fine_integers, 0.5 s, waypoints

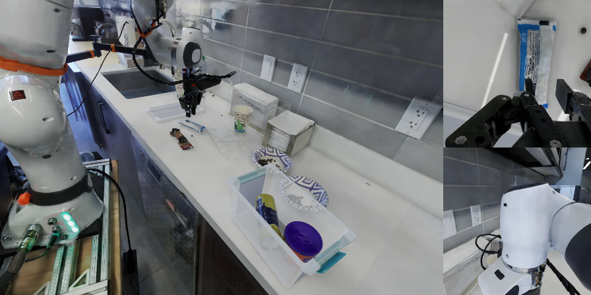R 435 367 71, -2 -1 -100, -81 -58 2, 32. Camera 188 -511 514, 36 74 -56, 92 -38 9
43509,36737,7076,27763,-14291,-177,3176

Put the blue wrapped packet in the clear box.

43902,36590,1095,27950,-14343,56,7032
